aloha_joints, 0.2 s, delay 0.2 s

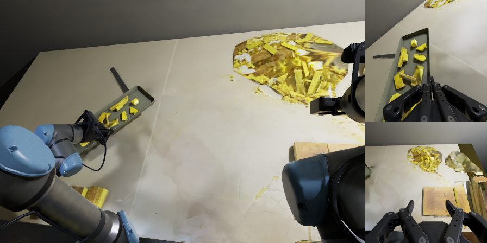R joints -74 -55 -111 -77 84 15, 377 -378 428, 49 2 -87, 0 -100 -2, 88. L joints -47 -98 -136 -17 58 85, 526 424 97, 56 -24 -79, -67 -70 -27, 4. Camera 0 -199 937, 54 28 -79, 16 -96 -23
[-0.828, -1.711, -2.367, -0.301, 1.007, 1.483, 0.05, -1.284, -0.957, -1.936, -1.348, 1.470, 0.258, 1.00]

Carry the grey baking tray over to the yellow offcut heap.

[-1.288, -1.809, -2.373, 0.102, 1.406, 0.711, 0.00, -1.284, -0.957, -1.936, -1.347, 1.470, 0.258, 1.00]
